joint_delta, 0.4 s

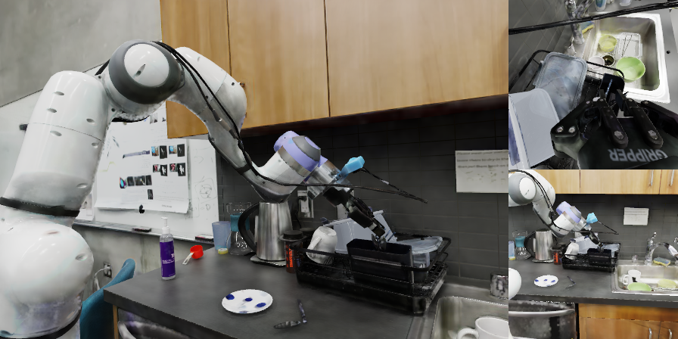R joints -6 16 -17 -108 -52 143 -86, 636 -344 203, 22 -66 -72, -97 -24 -8, 27. Camera -170 -551 387, 81 59 -2, 59 -81 -5

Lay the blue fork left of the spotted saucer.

R495523500525502510498499
